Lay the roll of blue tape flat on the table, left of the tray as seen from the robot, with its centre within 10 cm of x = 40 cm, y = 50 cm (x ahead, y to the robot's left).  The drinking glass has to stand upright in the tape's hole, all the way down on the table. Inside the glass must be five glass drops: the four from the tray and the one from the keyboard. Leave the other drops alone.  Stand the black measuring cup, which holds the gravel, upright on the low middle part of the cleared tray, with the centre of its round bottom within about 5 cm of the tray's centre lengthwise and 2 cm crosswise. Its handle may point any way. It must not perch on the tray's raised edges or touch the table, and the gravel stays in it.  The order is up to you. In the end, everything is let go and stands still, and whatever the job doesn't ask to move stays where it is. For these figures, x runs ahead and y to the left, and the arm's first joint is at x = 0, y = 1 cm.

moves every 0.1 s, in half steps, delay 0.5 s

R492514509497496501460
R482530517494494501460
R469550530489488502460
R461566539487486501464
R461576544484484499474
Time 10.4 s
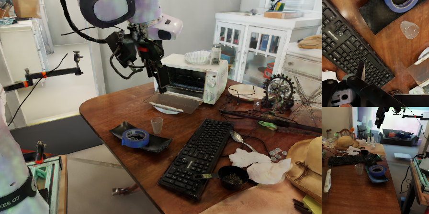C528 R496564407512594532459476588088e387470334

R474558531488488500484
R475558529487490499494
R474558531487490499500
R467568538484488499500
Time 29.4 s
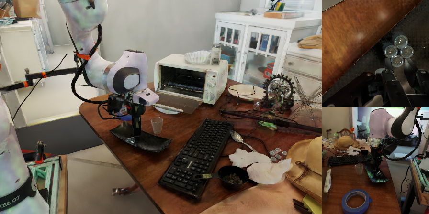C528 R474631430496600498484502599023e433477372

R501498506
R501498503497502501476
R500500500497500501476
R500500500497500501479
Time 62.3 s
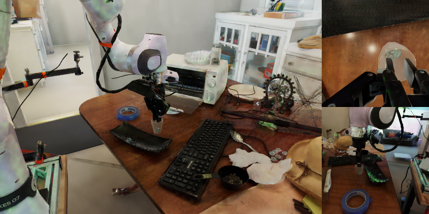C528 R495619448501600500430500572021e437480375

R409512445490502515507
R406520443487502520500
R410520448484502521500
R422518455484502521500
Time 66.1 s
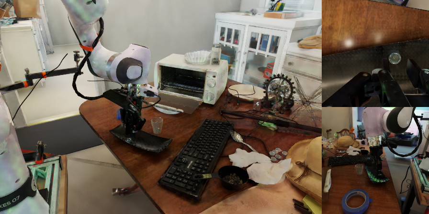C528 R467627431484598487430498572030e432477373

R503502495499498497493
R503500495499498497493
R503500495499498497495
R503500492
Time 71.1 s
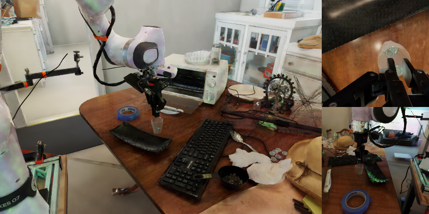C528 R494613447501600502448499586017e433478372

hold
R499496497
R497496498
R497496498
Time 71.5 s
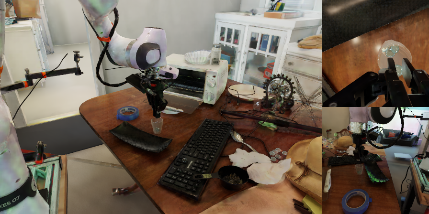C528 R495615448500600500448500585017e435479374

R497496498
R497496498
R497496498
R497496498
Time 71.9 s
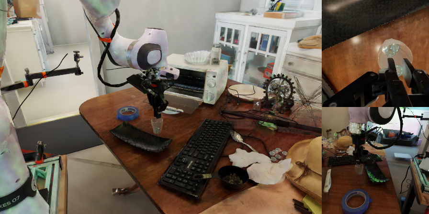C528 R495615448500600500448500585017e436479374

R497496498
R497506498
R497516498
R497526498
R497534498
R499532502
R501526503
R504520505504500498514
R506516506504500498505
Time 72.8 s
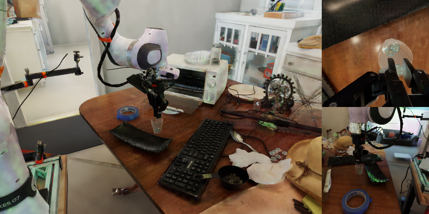C528 R495615448500600500447500585017e436479374

R506514506504500498505
R505514508
R502514504
R501512503
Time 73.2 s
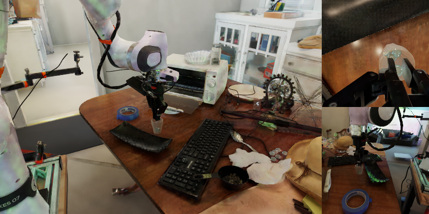C528 R494617447499600498447501585017e437480375

R500506500
hold
hold
hold
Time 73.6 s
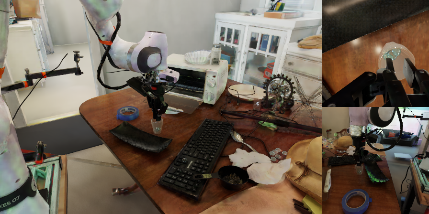C528 R495618447499600500447500585021e437480375

hold
hold
hold
R501474498
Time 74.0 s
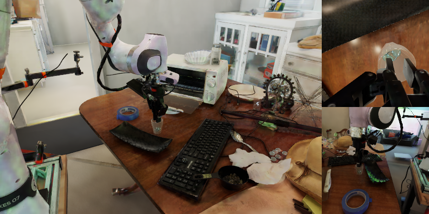C528 R495620448500600500447500585021e437481376

R501452498
R514450471
R521456440
R517470440
R518488424496504502510
R515498420496506502510
R519504413497508501507
R513502435500506500500
R518502434501508498500
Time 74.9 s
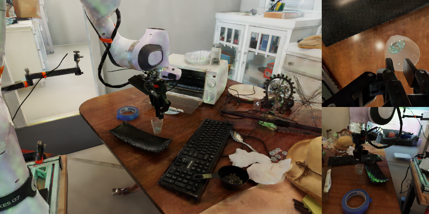C528 R499614445502600501447500585021e436479373

R520502430499510497500
R527504420499512497500
R520502439499510497500
R522502436500510496500
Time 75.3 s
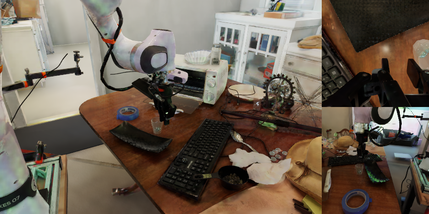C528 R503615434502600499449502586031e436477369

R524502432499510494500
R530504419499512494500
R534506413499514494500
R532506416499514494500
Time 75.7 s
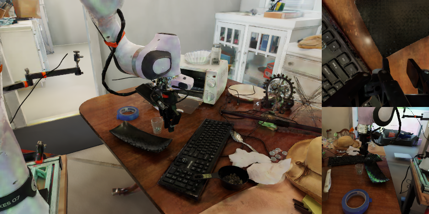C528 R507616423502600498454502589030e436477367

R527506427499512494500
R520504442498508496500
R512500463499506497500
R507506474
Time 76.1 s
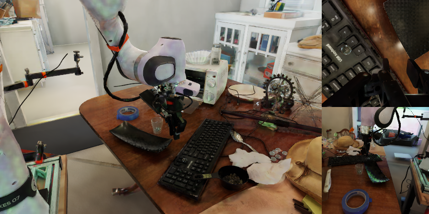C528 R512618413505600498459504591030e437476365

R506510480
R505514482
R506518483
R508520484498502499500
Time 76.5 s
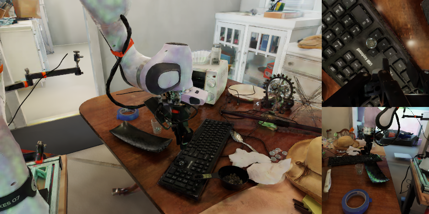C528 R517620402507600496465506593030e438476362

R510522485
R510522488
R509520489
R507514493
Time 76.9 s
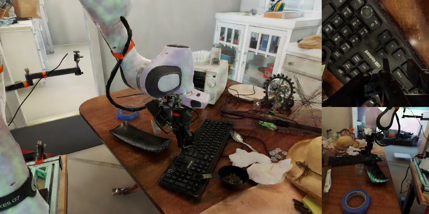C528 R518621399507600496466506594030e438476362

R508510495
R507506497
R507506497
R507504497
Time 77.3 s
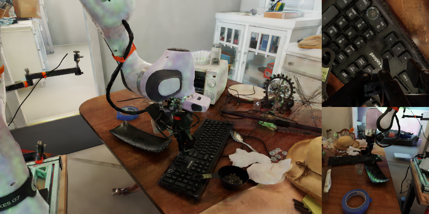C528 R518623397507600496466506594030e440477362

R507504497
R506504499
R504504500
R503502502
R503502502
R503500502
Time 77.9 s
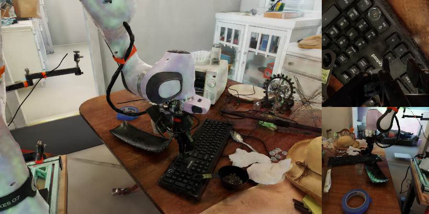C528 R518624396507600496467506594030e440477362

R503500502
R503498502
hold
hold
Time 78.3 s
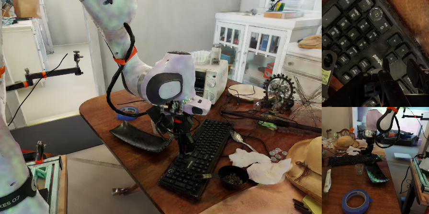C528 R519624396507600496467507594030e441478363

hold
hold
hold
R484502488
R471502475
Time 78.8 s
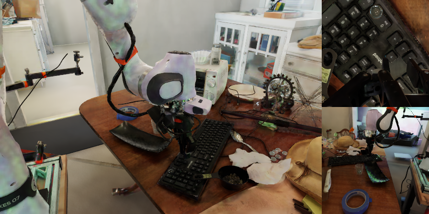C528 R519624396508600496467507594030e441478363

R455504460
R442502449
R434498444
R428492442
R437494451
R447500460
R462506474
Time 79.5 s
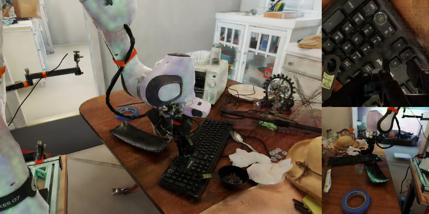C528 R517626393507600495467507594030e441477362

R476510482
R484508488
R491508492
R493506493
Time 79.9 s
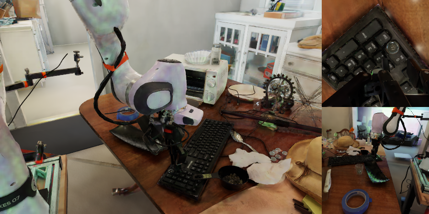C528 R510628386506600494467508594030e438476360

R493504493
R493502493503500499493
R493500493504500498493
R494500494503500499495
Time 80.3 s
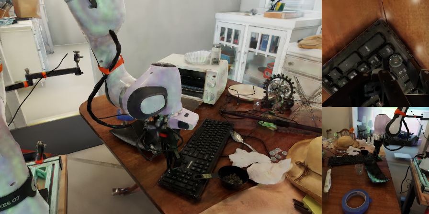C528 R507630384507600495467507594030e438476360

R492498497
R494496501
R496496502
R498494503
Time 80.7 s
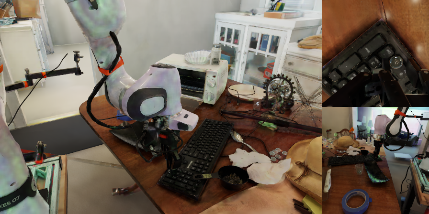C528 R507630384507600495467507594026e438476360

R499494502
R500494500
R498496499
R498498499500502500476
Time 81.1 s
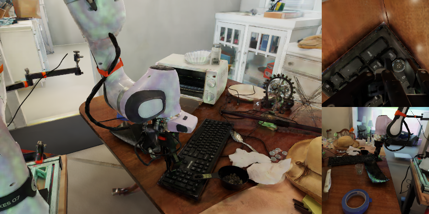C528 R506631383507600496467507594023e439476359

R497500501500502500476
R497500501500502500479
R500500500500502500483
R500500500500502500483
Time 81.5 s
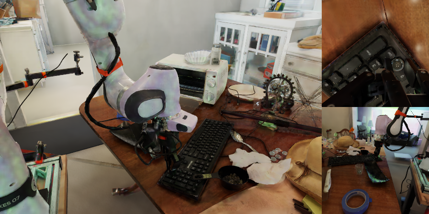C528 R507631383508600496466506594023e438476359

R500500500500502500483
hold
hold
hold
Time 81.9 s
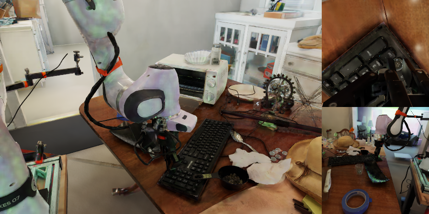C528 R506630383508600496466506594017e438475359

hold
R500476504
R497452508
R490434541
R482422574500500504490
R477436597
R478454607501500506490
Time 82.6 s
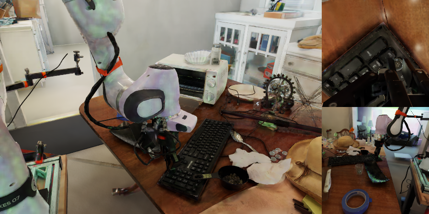C528 R506630383508600496467506594017e437475359

R483474603501502506490
R492490568498502506490
R495496568498502506490
R498496574498502506490
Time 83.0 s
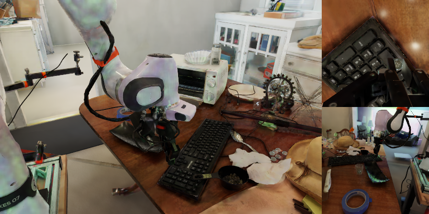C528 R505622389508600497467505594017e432473357

R496496589498502506490
R498502574498502506490
R498504579497502508490
R497504583497502508490
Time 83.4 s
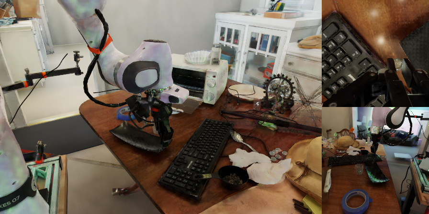C528 R501617403507600499466503594017e427471358

R497502595497502508490
R500504578498502506490
R499508580498502506490
R498510582498502506490
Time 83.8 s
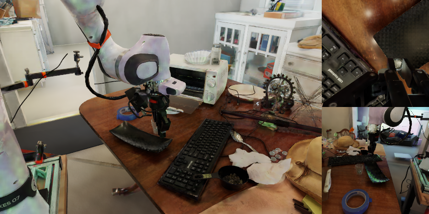C528 R499614413505600500466502594017e427472360

R497510588497502508490
R498510579497502508490
R500514571497504505490
R502516560497504505490
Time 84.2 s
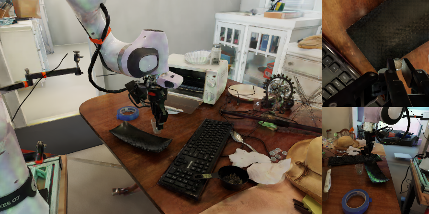C528 R497613424504600501466501594017e428473364

R502518553497502505490
R503518547
R502518542
R503516537
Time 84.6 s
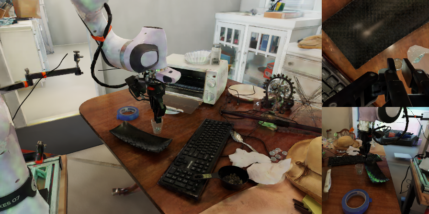C528 R496612435502600501465499594017e430474367

R503516533
R503514533
R504514531
R503516528
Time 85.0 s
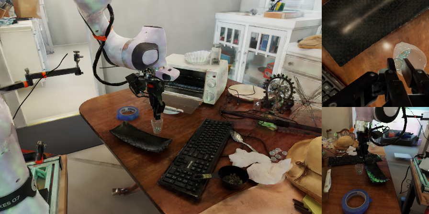C528 R495612441502600502466499594017e432476370

R503516521
R504516517
R504514512
R505512510
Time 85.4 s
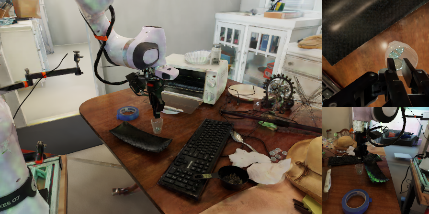C528 R495613445501600502466499594017e432477372

R505512510
R505512510
R505512510
R505510508
